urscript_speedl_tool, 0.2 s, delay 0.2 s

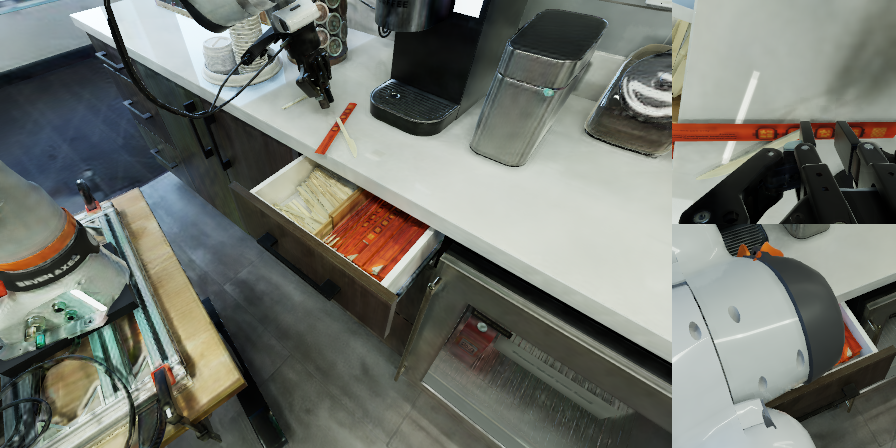R -32 403 725, 34 94 -10, 34 -2 94, 22. Camera 451, -2 76 65, 100 2 0

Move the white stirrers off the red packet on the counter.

speedl(in_tool([-0.071, -0.029, 0.028, 0.24, -0.02, 0.69]), a=5)
rq_move(190)
